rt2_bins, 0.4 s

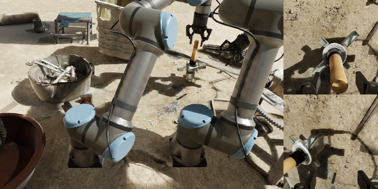R 511 -482 170, 4 58 -81, -55 -67 -51, 68. L 565 -333 247, -1 0 -100, -50 -86 1, 58. Camera -561 1 764, 79 -2 -62, -1 -100 1

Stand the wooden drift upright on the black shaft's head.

0 128 128 128 128 128 128 59 126 130 158 128 128 128 87
